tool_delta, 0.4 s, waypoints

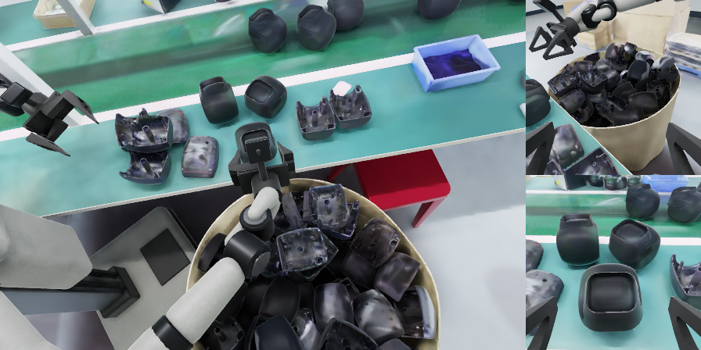R -64 568 303, -18 31 93, 98 1 19, 89. L -455 504 326, 80 19 -57, -59 9 -80, 89. Camera 752, -9 92 39, 100 10 0

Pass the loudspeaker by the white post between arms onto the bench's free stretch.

done
